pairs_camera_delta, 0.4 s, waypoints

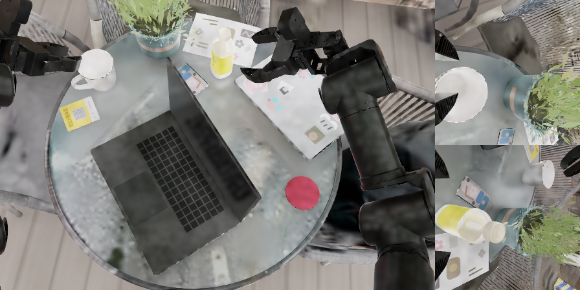R 70 -222 861, -77 -12 63, 34 -91 24, 85. L -358 -214 845, 40 -21 89, 81 54 -24, 42. Camera 855, 4 -37 -93

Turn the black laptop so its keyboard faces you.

R: position x=+35 y=+42 z=-1 rotation rx=+0.0 ry=+0.1 rz=-6.4 grip=-15 | L: position x=+5 y=+8 z=-5 rotation rx=+0.8 ry=+0.3 rz=+6.5 grip=+1
